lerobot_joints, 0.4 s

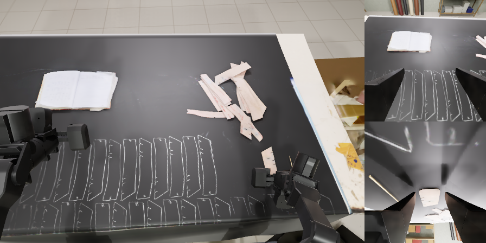R joints -28 79 29 -9 -13 162, 283 -375 22, 56 -5 -83, 10 99 1, 49. L joints -1 69 74 -45 0 -1, 348 265 281, 76 -1 -65, 0 -100 1, 86. Camera 6 -43 851, 52 -2 -85, -5 -100 0
{"right_j1.pos": -27.7, "right_j2.pos": 79.2, "right_j3.pos": 29.4, "right_j4.pos": -8.6, "right_j5.pos": -12.7, "right_j6.pos": 161.9, "right_grip.pos": 57, "left_j1.pos": -1.0, "left_j2.pos": 69.2, "left_j3.pos": 73.9, "left_j4.pos": -45.1, "left_j5.pos": -0.4, "left_j6.pos": -0.8, "left_grip.pos": 100}

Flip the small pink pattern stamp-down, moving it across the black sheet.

{"right_j1.pos": -28.0, "right_j2.pos": 74.5, "right_j3.pos": 33.1, "right_j4.pos": -17.0, "right_j5.pos": -12.9, "right_j6.pos": 161.7, "right_grip.pos": 58, "left_j1.pos": -1.0, "left_j2.pos": 69.2, "left_j3.pos": 73.9, "left_j4.pos": -45.1, "left_j5.pos": -0.4, "left_j6.pos": -0.8, "left_grip.pos": 100}
